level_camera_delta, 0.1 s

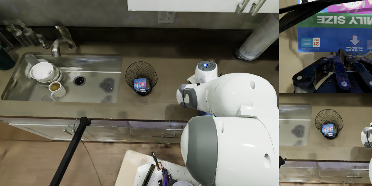R 360 798 345, 28 96 -8, -29 0 -96, 10. Camera 813, 0 88 47, 100 0 0

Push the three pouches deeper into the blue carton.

R487496503502500506501
